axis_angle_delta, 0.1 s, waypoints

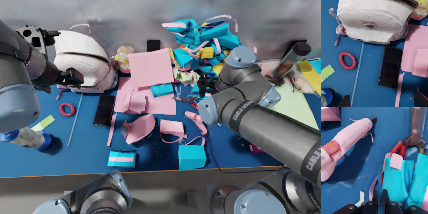R 396 -256 62, -4 1 -100, 99 -16 -5, 10. L 370 285 283, 26 4 -97, 15 -99 0, 88. Camera 69 5 743, 44 -4 -90, -4 -100 3

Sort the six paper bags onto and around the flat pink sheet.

right position: 0.0 0.0 2.6; rotation: 0.08 -0.52 -0.85 0.9; gripper: 1.0
left position: 0.1 0.0 -0.1; rotation: -0.12 0.99 -0.01 0.3; gripper: 8.8
